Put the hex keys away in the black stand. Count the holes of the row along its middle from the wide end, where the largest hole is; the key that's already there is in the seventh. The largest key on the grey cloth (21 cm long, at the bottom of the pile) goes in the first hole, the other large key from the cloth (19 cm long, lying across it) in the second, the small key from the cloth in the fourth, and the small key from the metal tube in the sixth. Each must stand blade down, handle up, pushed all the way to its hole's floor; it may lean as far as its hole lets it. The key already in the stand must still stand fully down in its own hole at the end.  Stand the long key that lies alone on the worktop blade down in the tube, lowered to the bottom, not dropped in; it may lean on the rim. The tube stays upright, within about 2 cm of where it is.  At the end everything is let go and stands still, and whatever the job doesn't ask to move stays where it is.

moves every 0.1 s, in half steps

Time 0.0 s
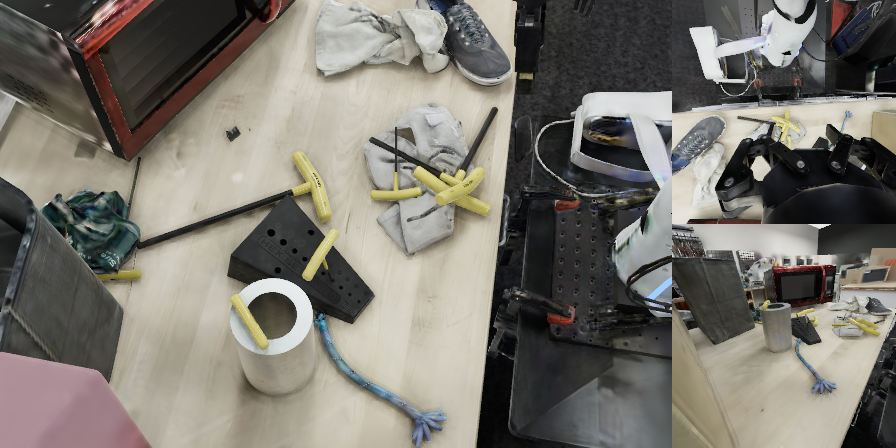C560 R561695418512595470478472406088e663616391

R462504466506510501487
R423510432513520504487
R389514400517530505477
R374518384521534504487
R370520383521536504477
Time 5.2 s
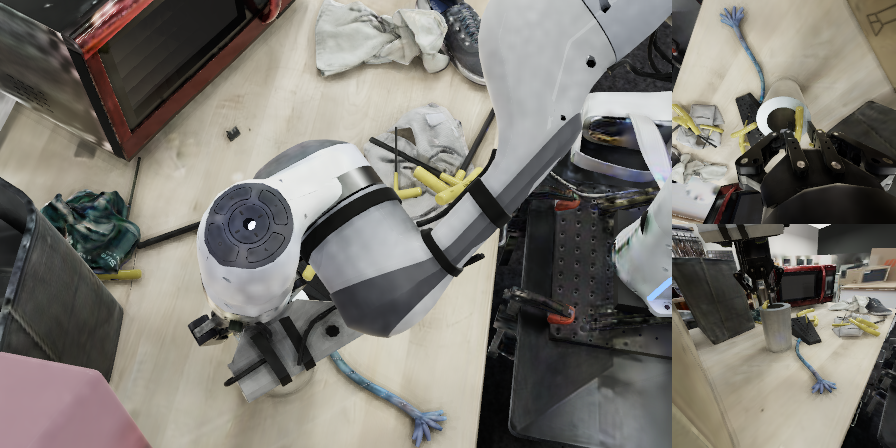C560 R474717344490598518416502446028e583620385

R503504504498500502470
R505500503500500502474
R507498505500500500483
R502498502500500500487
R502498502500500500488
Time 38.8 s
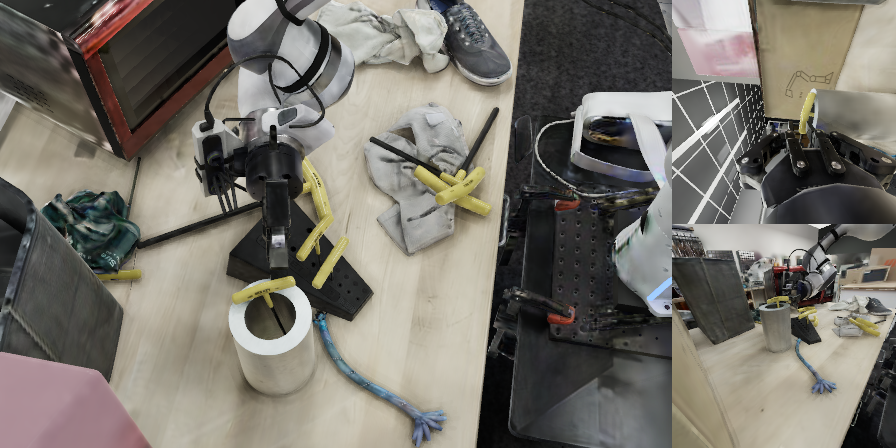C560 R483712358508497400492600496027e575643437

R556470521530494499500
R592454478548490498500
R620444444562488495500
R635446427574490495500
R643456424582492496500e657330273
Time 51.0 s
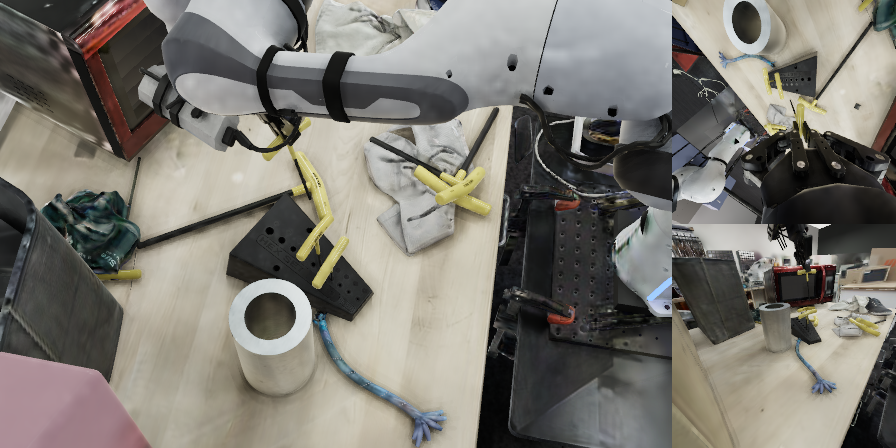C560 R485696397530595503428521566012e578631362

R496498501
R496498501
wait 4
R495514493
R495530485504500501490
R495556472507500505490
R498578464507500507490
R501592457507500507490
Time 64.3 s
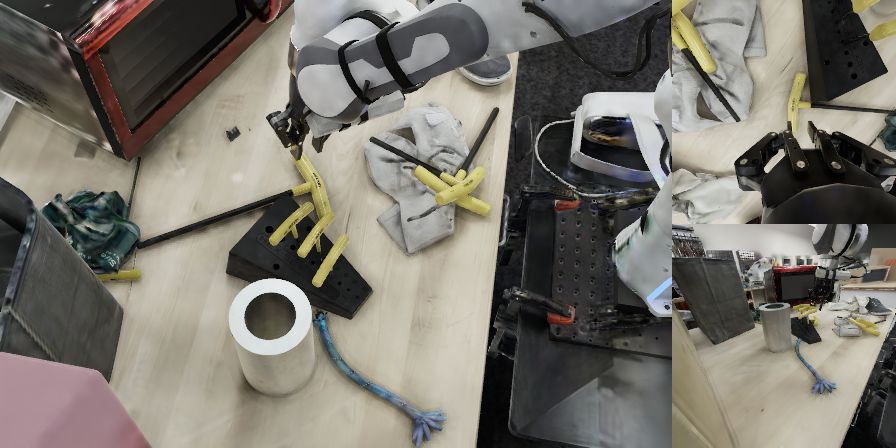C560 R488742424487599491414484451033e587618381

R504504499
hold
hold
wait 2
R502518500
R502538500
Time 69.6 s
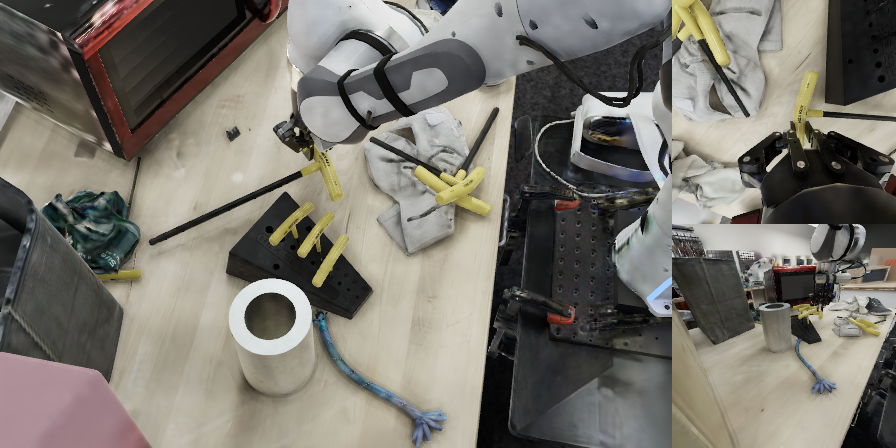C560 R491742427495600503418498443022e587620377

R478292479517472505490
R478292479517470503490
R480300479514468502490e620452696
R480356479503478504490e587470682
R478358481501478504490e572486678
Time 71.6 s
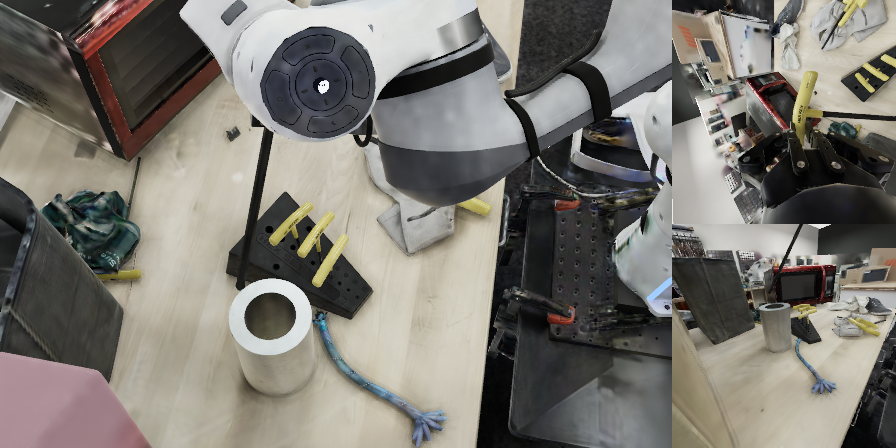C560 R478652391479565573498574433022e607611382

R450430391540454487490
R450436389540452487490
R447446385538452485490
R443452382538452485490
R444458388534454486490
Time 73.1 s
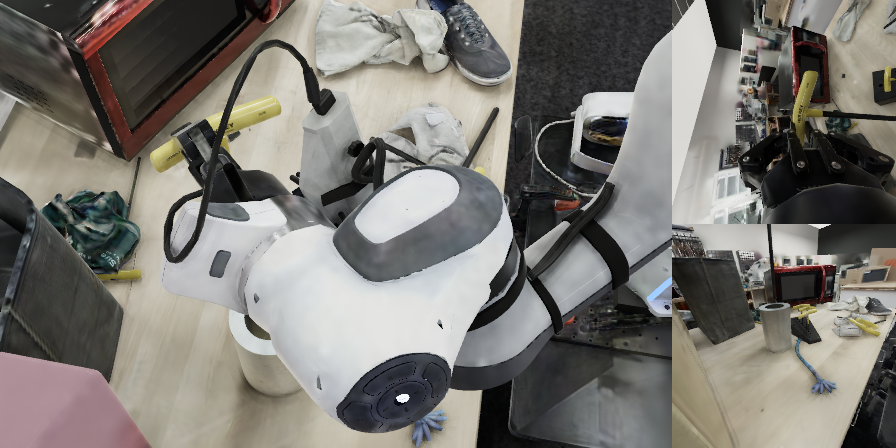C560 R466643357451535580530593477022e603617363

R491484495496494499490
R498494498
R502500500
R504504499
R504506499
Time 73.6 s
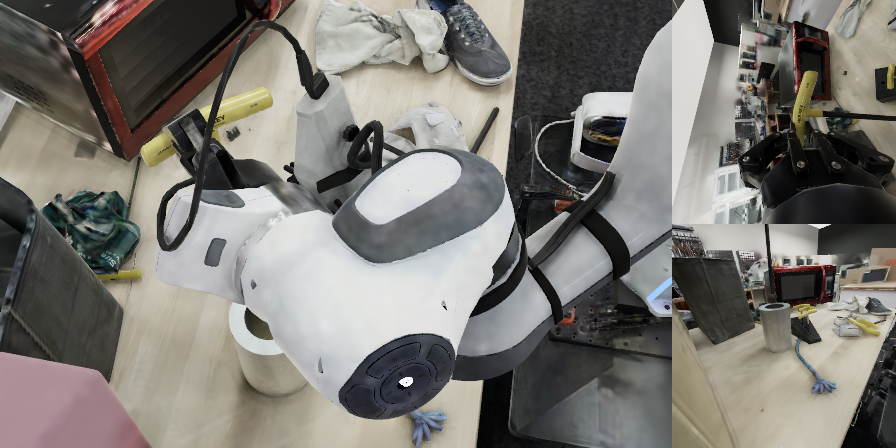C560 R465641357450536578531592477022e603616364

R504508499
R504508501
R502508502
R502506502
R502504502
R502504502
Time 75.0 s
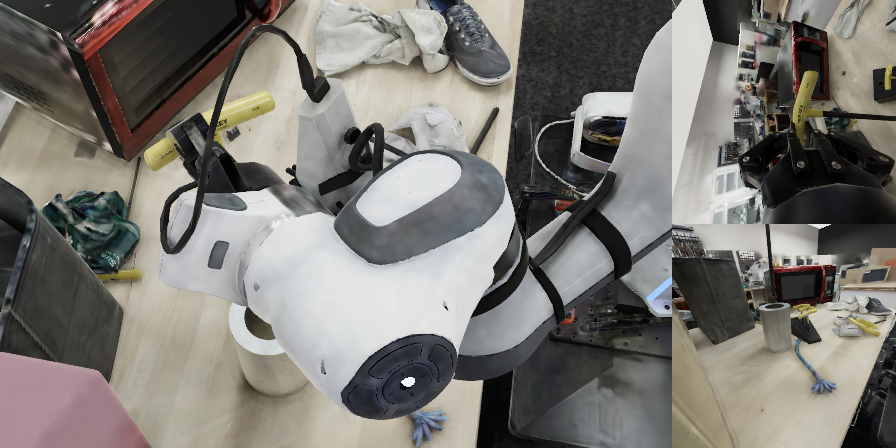C560 R465643357450537578532592477022e603616365

R507578495
R507592495
R505598495
R501600496
R499602496
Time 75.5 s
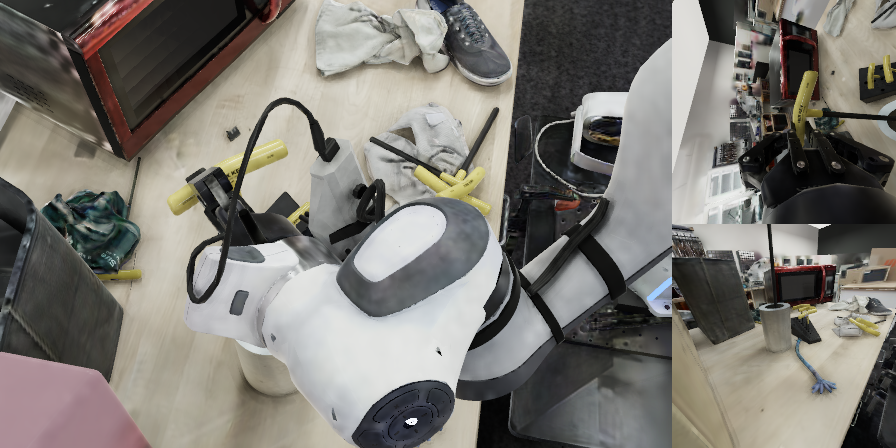C560 R467661355450538578532591476022e604617363

R499606494
R499606494
R497606496502502502490
R494588501e481518475
R492574503
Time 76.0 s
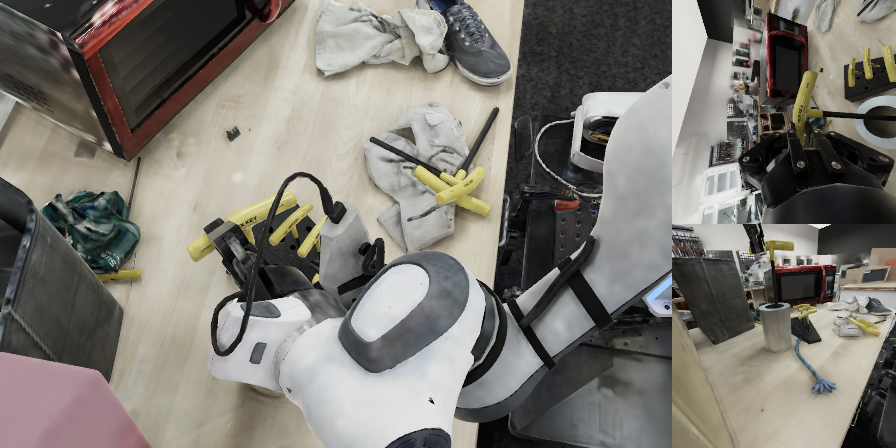C560 R469681353450538578533591476022e602619359

R489550508498502500490
R486532513
R486522515496502499490
R486520515
R488522514496504499490
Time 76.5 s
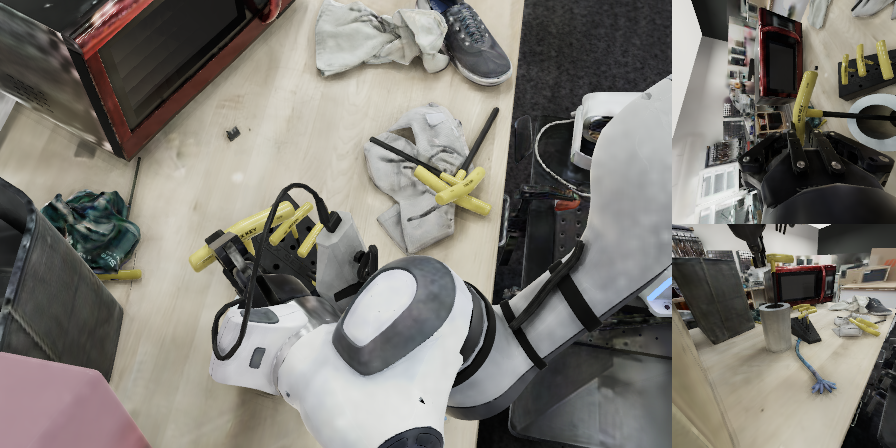C560 R468687354450540576534591474022e601620358

R488522512
R490518510
R491514508
R493510505
R493508505
R493508505
R493508505
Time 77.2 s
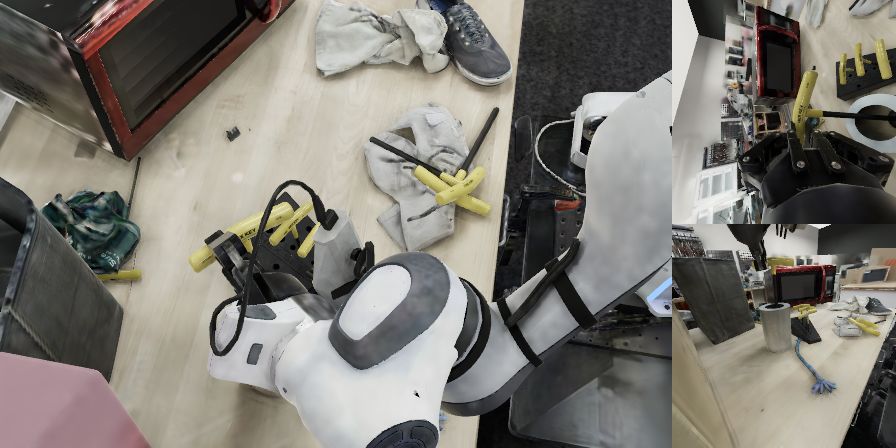C560 R467689355450542576534590473022e600620359

R493508505
R493508505
R494506503
R496506503
R498506500
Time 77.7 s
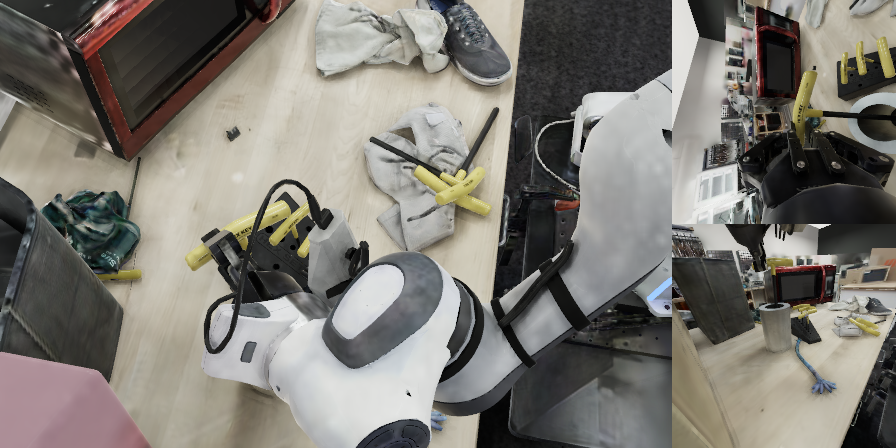C560 R466689356451541577534590473022e599620358

R500504500
R504504499
R504504499
R506504499
R506504499
R506504499
R506504499
R504504499
R504504499
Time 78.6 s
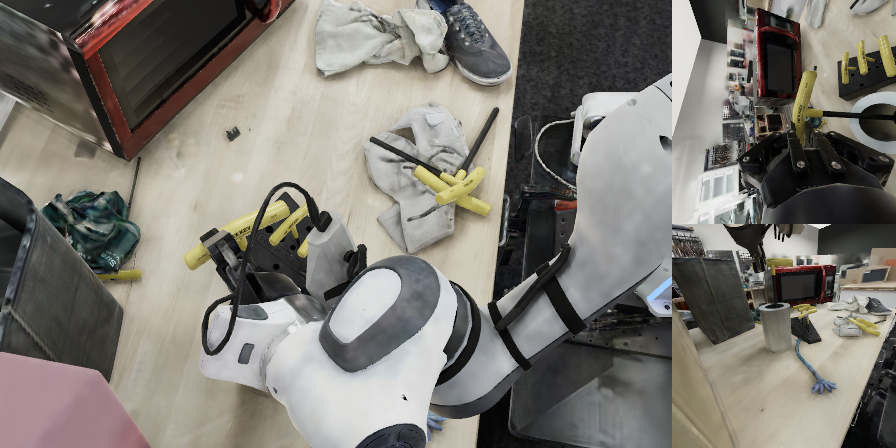C560 R466689356451540577533591473022e599621357

R504504499498500498514
R504504499498500498513
R504504497498500498513
R502498500500498498506
R498492500
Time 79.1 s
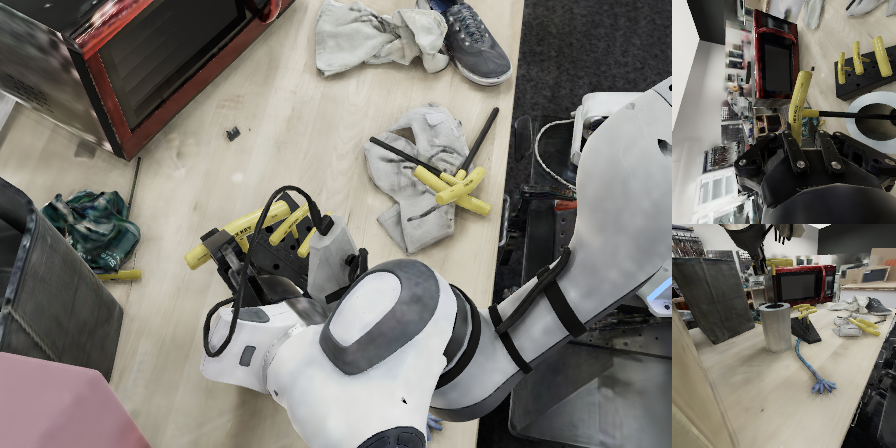C560 R467691356452541577533590472035e599621357

R498492500
R500492500
R500492500
R500492500
R500492500
R500492500
R506486489
R514480477
R532472462
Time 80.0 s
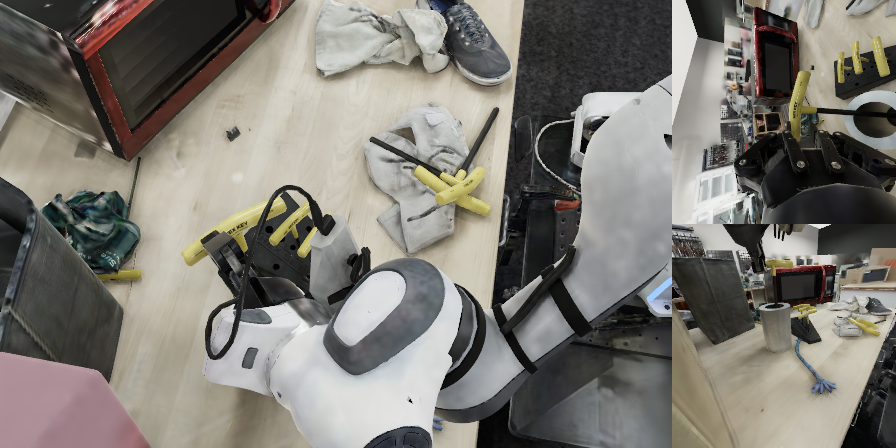C560 R467689353451542576534590472035e600620358

R549466453499502496500
R580476494494508487500
R604488536486512478500
R624502584478516469500
R640514613471518464500
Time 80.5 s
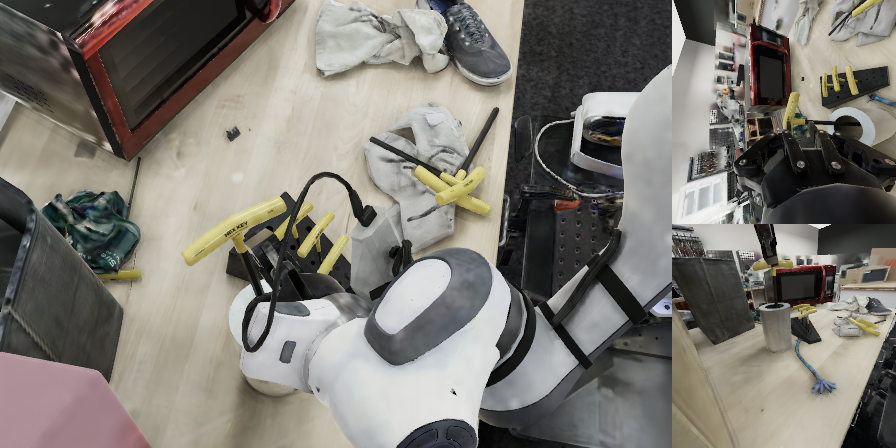C560 R479687352457549576539586467035e604616364

R648526624469518461500
R652536623466516459500
R651552620466516459500
R646562616467516461500
R641576611467518461500
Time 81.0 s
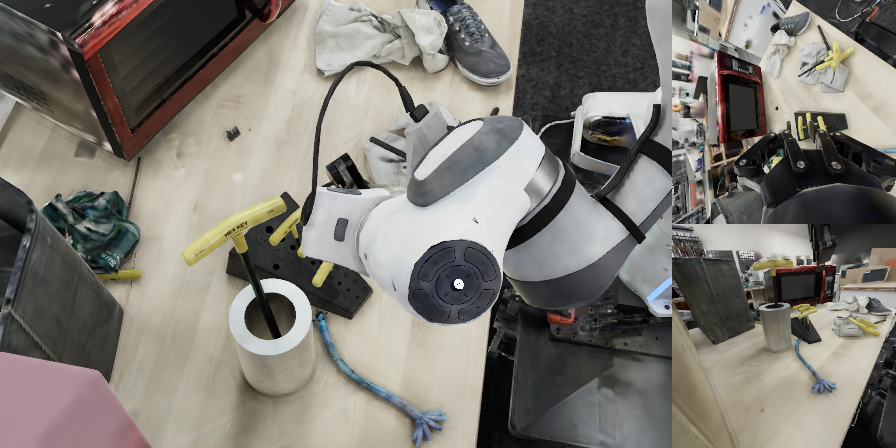C560 R506694376483572567554564445035e613609394

R637586608467518461500
R632596605467518461500e551512619
R630600603467518463500e553516604
R621604596467518463500
R611610588468518467500
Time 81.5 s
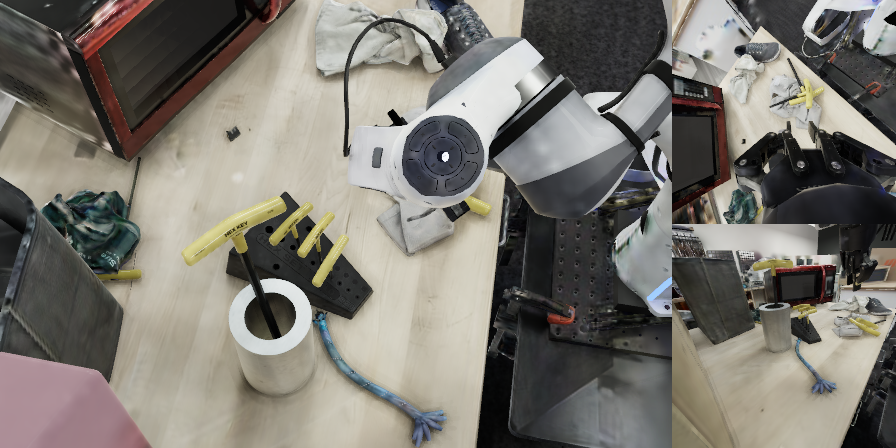C560 R530712395509585553560538429035e621610414

R582614563473516472500
R558616543478512478500
R533594525485510484500
R517572517492508487500
R502542514499506492500
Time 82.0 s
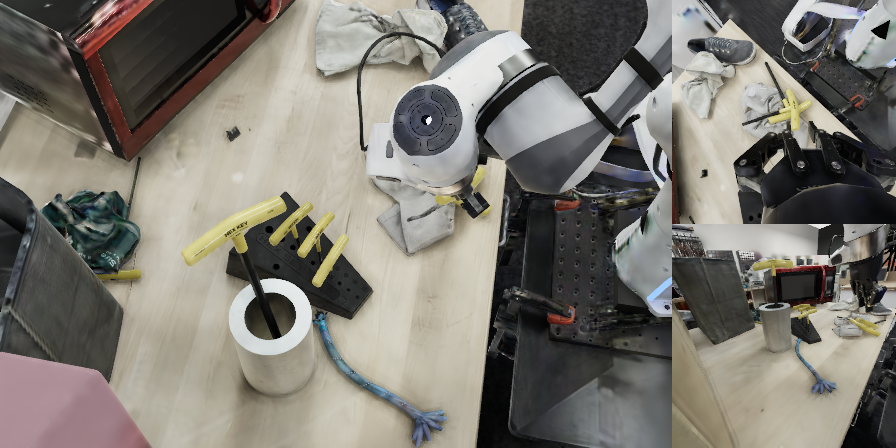C560 R541730402523589539559519422035e622612419

R494522511501506496500
R490510510504504497500
R490504510504504499500
R490502510504504499500
R490502510504506499500
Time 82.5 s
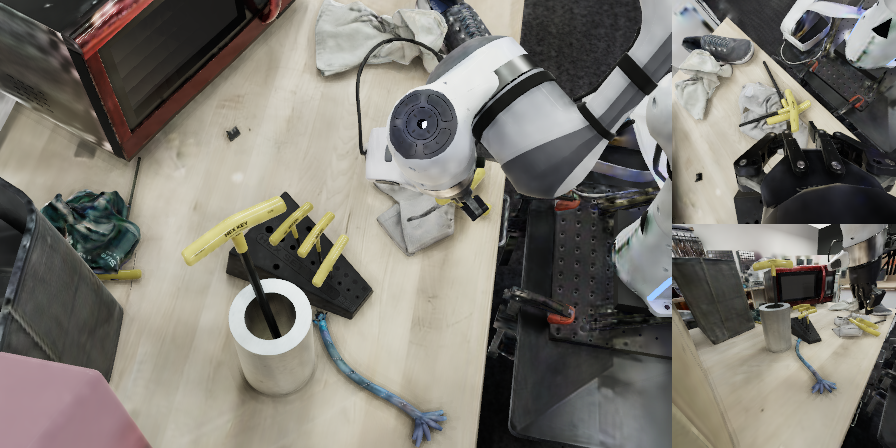C560 R541732402524589539559518422035e621611417

R490502510
R489500508
R492498503
R494498501
hold
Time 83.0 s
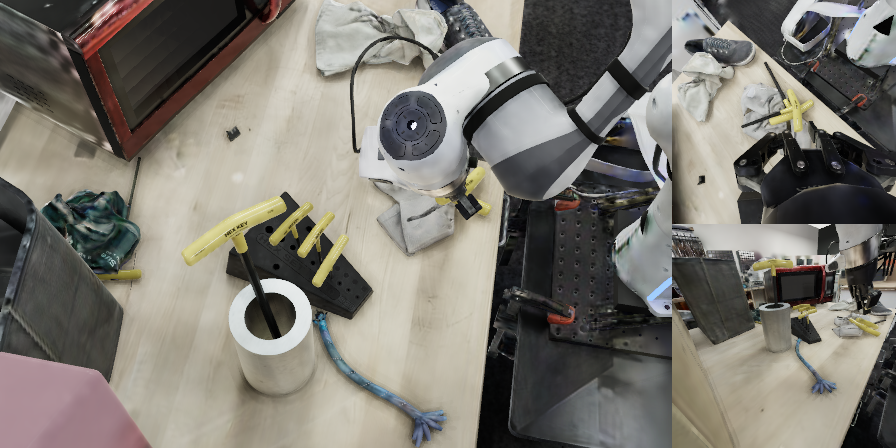C560 R540732403525588540558520421035e620611415

hold
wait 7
R504518501
R503538504502500498500
R505554505
R506562511
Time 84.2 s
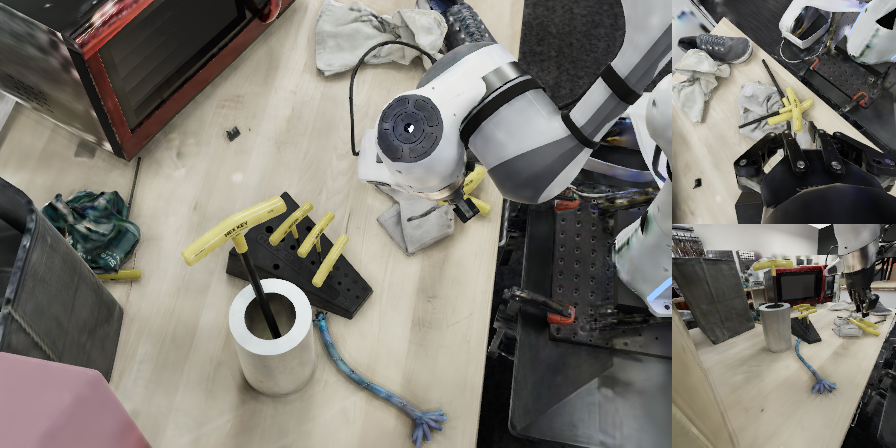C560 R540736403525589539557519420035e618610413

R509556515505498495500
R509548517505498495500
R507538517
R507532515
R504522511
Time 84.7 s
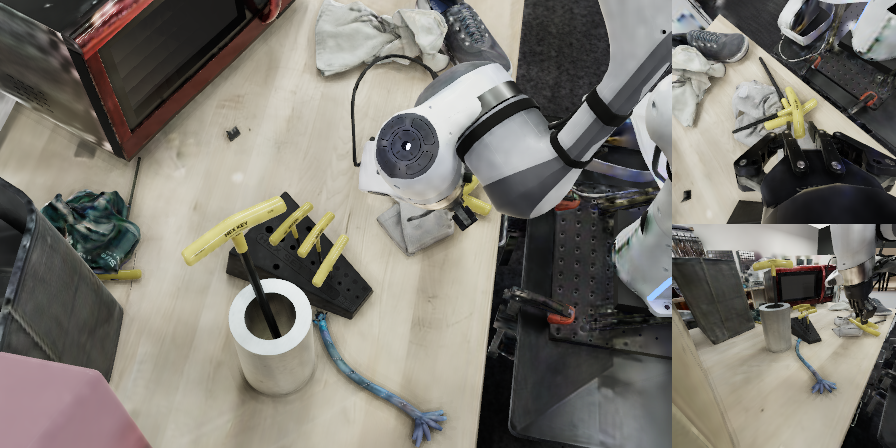C560 R541743405527587541556520420035e614610407

R503516508
R503510504
R502508502
R502508502
R502508502
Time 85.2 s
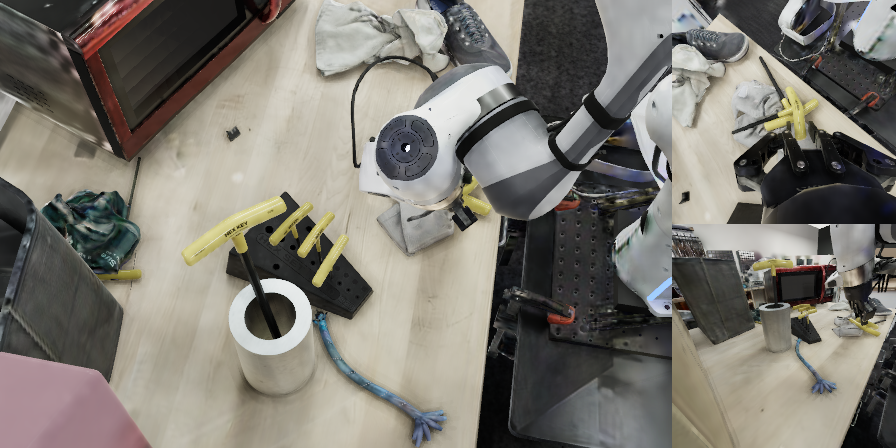C560 R541743406527587541557520420035e613609406

R502508502500498498466
R502506502500498500466
R502504502500498500469
R502502500500500500478
R500500500500500500481
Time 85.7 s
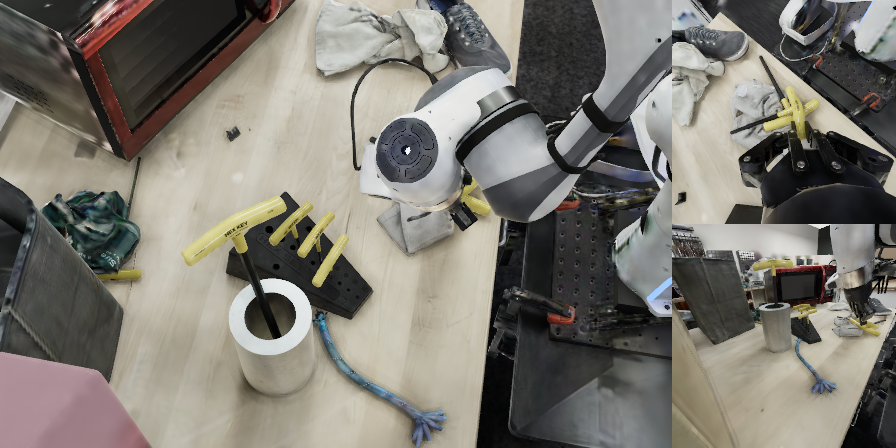C560 R542744406527587541558519421020e613609406

R500500500500500500481
R500500500500500500481
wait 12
R500486500
R500470500
R498444500498502500490
R496416501498504500490
R475408506489518504490
R455412510479532508490
R442422514471544509490
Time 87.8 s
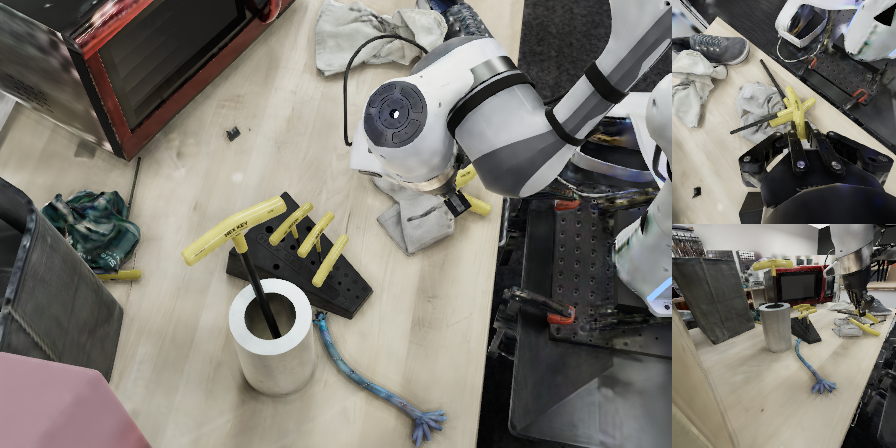C560 R538735405528590533550515415019e617610412

R436432515467550508490
R434438516465552506490
R431440514465552506490
R427442513465552506490
R424444509467550506490e471496464
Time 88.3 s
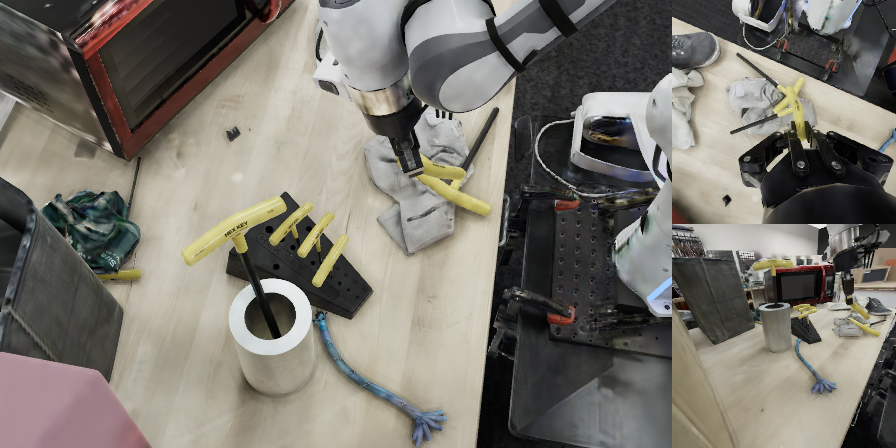C560 R526726407528596498518493402019e616611415

R420446508468550506490e463494450
R419448510470550505490
R417448513470548505490
R417448513472548505490
R419446512472548505490
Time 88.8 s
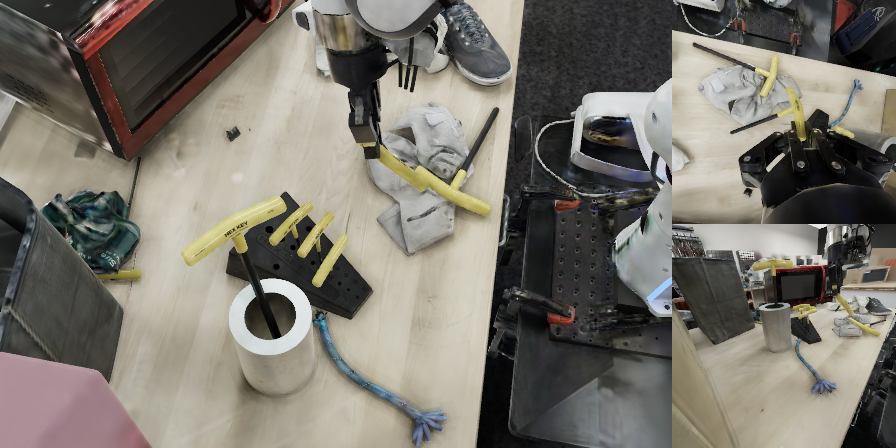C560 R511719409516593467486469406019e610611410

R424442505470548505490
R427442501462552505490
R425446499458554505490
R420448498454554506490
R418448494454554506490
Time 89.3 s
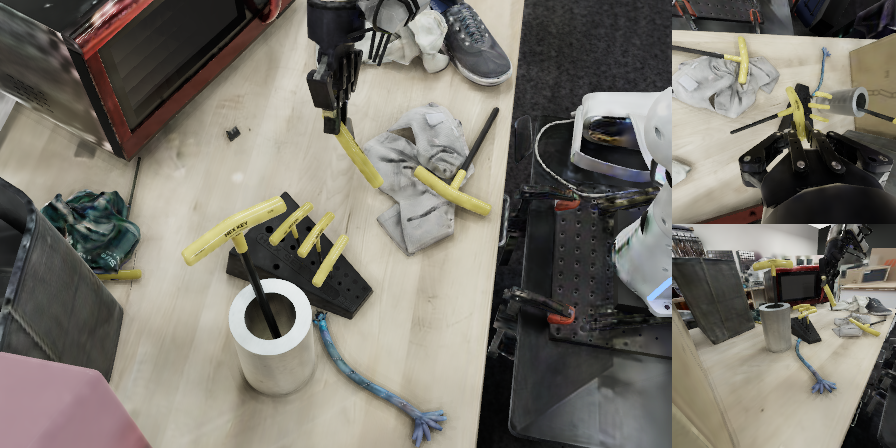C560 R498711412497585448461451422019e610613417

R417446492452554506490
R417444492454554504490
R418444494454554504490
R418444498454552504490e513528565
R421444500454552506490e515526562
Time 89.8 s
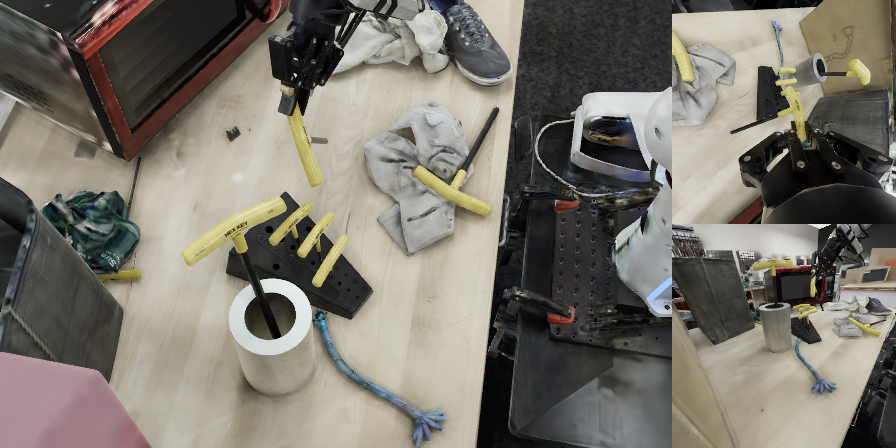C560 R485705413474571434444434450019e611616426

R421444500454552506490
R424442497452552506490
R426444495452552506490
R426444495452552506490
R428444494452552506490
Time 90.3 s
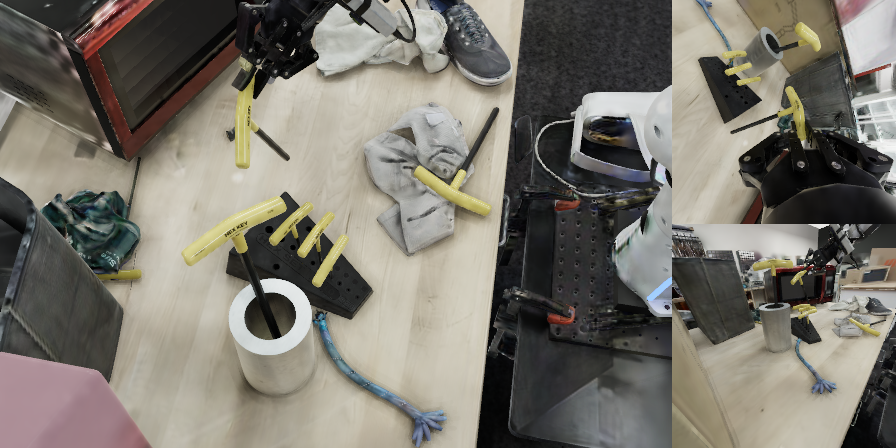C560 R468696416444550434438422493019e612620434

R432454496453550508490
R436464495453550508490
R452496494455544510490
R464526490459538511490
R477532486465528510490
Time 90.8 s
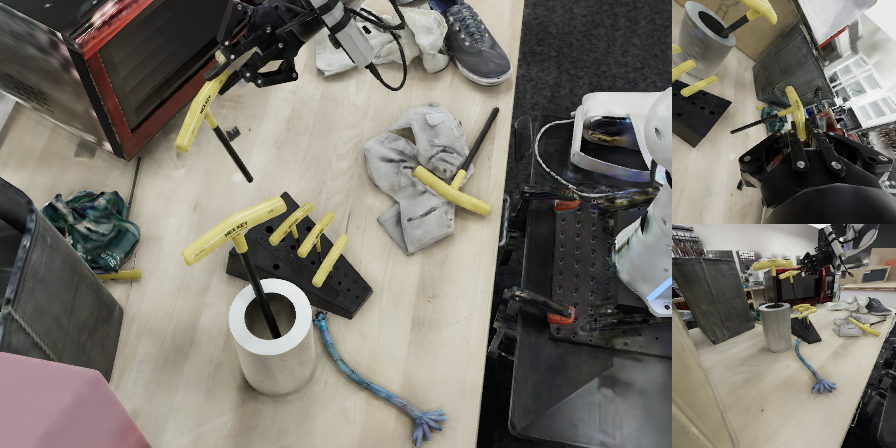C560 R459698418423535447445422529019e612626443

R483524485470518511490e497618618
R485500486477510510490e502596591
R484480491482504511490
R486470490486500511490
R486466492490500510490
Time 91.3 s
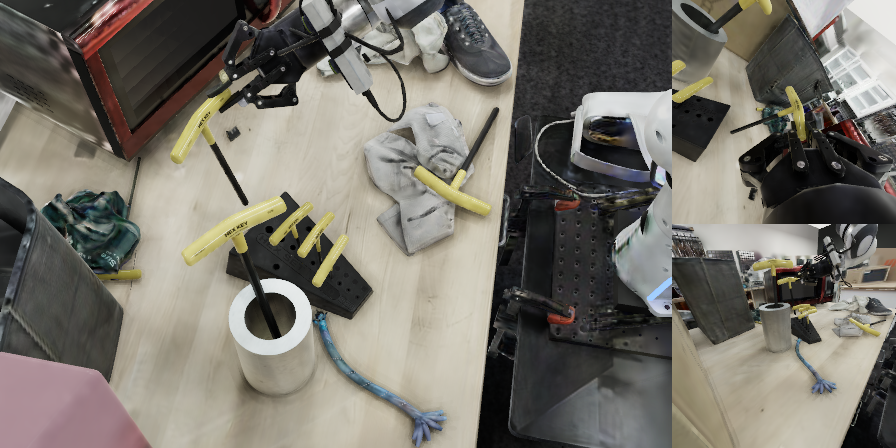C560 R459704417419530449448424539019e611638456

R487464494493500507490
R487464494493500507490
R489470496495500507490
R494482501
R498492502
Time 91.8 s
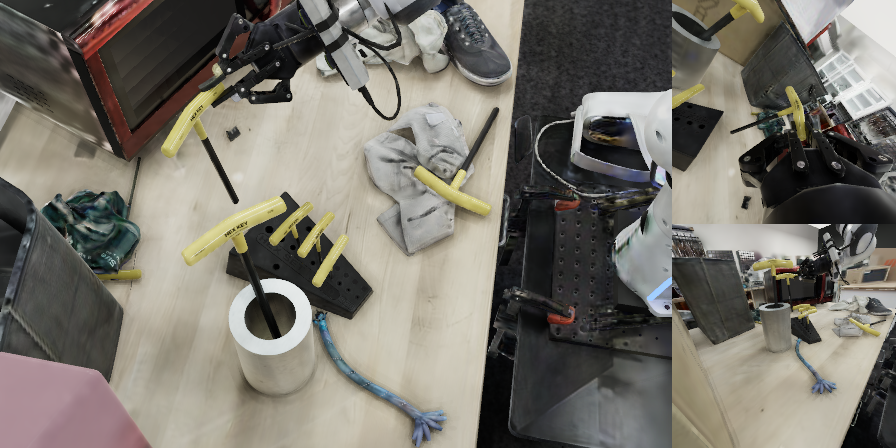C560 R457699416418526449450423541019e611640457

hold
hold
hold
hold
hold
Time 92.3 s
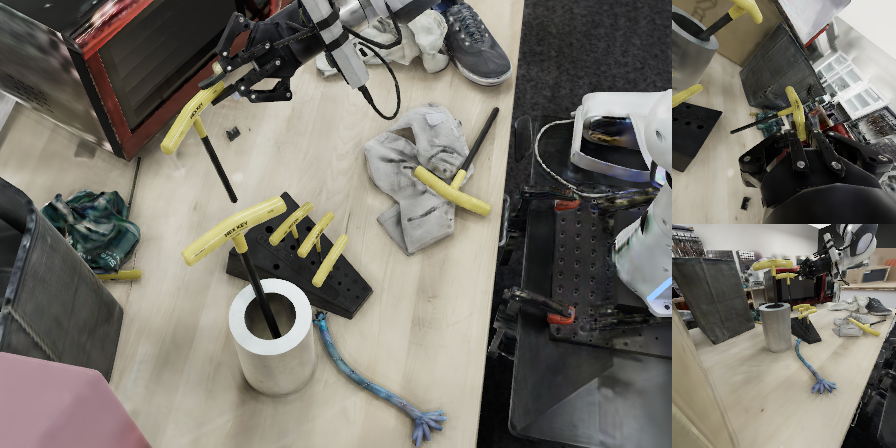C560 R457699416418525449451423542019e612641458

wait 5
R514504489
R529506481
R551510467
R568510458500498500490
R577510454
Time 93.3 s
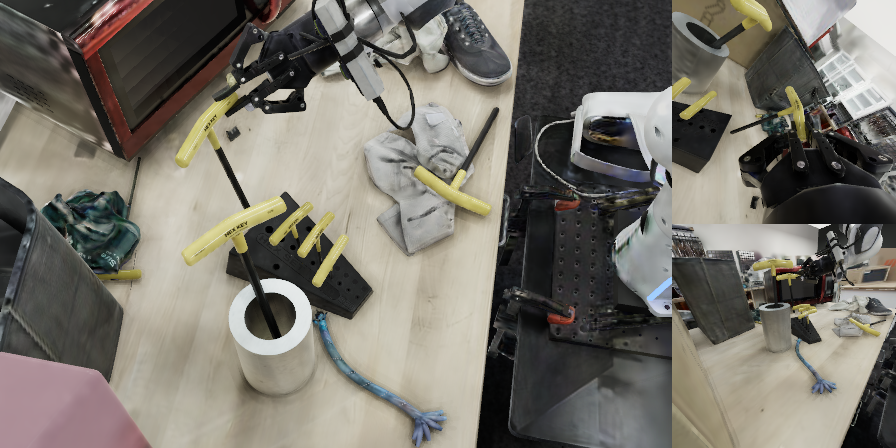C560 R463700411418527449450423541019e615641459

R581510453
R572506459497496505490
R562504463495496505490
R541506477495496505490
R524510486
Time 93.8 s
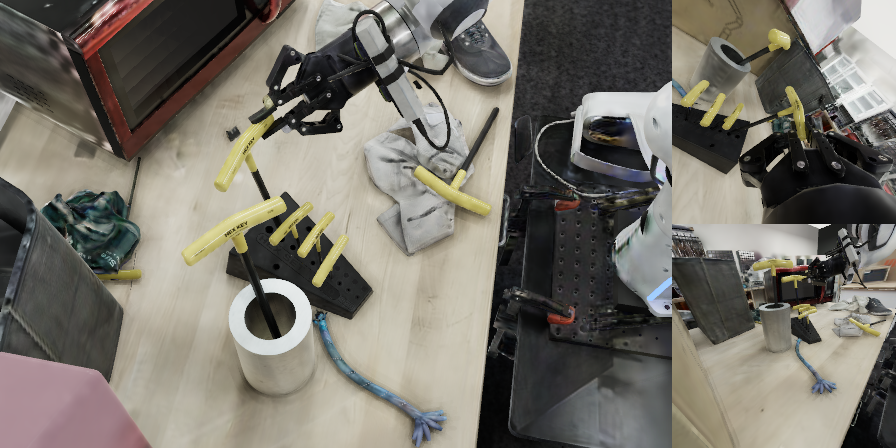C560 R474702405419526448450423540019e622646463

R511512494
R506512497
R502512500
R502510500
R502510500
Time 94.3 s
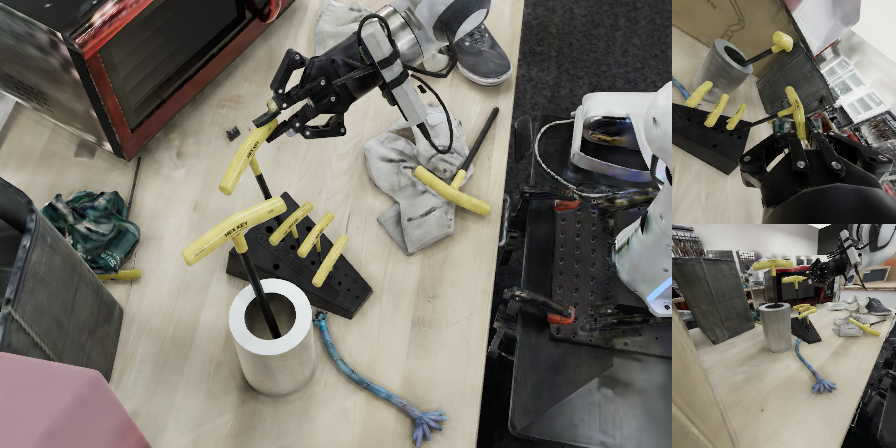C560 R475703404419525447451423540019e623648464

R500508500
R500508500
R500508500
R500506498
hold
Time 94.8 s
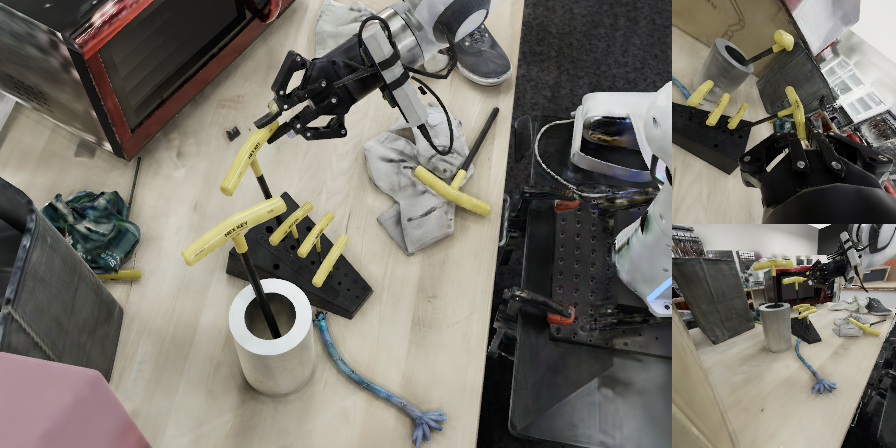C560 R475704404419524447451423541019e623649465

hold
hold
hold
hold
hold
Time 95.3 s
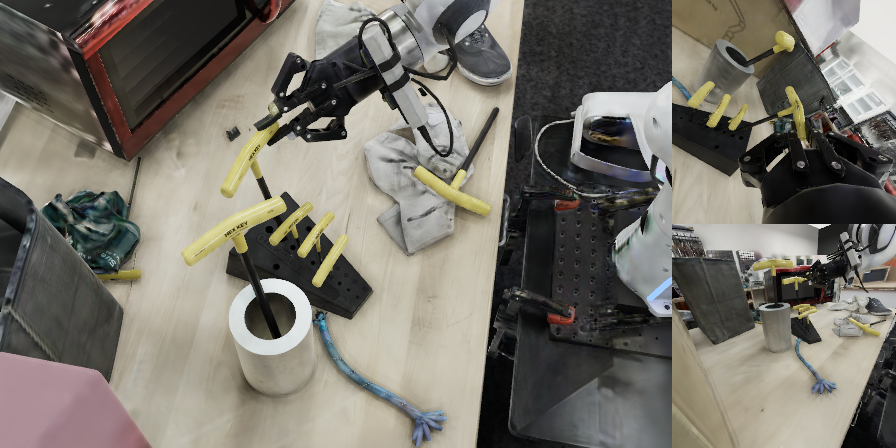C560 R475704404419524447451423541019e623650465

hold
R499498504
R499498504
R498502502
R496508503
R496510503
R496512503
R494508501
